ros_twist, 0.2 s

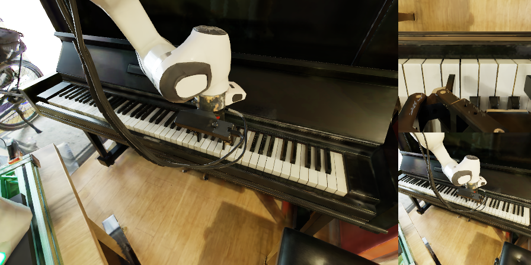R 546 -117 16, 0 0 -100, -41 91 0, 84. Camera 268 -412 476, 43 56 -71, 75 -65 -5

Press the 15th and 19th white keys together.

twist: {linear: {x: 0.002, y: -0.001, z: -0.029}, angular: {x: 0.00, y: 0.00, z: 0.00}}
gripper: {position: 0.084}
